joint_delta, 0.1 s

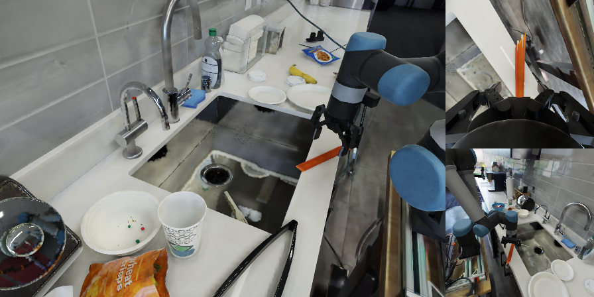R joints -226 -96 151 -145 -90 74, 290 -106 45, 1 0 -100, -87 50 0, 85. Camera 292 603 512, 33 -72 -61, -89 -46 5

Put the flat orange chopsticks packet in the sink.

R500501500500500499496
